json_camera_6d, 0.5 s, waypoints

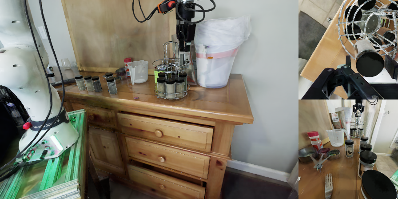R 153 -220 655, 9 88 46, -19 -44 88, 59. Camera 354, -9 -88 -46
{"arm": {"position": [0.153, -0.220, 0.655], "rotation": [-0.978, 0.163, -0.131, -0.191, -0.440, 0.877], "gripper": 0.059}}

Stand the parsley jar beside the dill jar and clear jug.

{"arm": {"position": [0.152, -0.220, 0.655], "rotation": [-0.979, 0.159, -0.129, -0.187, -0.437, 0.880], "gripper": 0.018}}
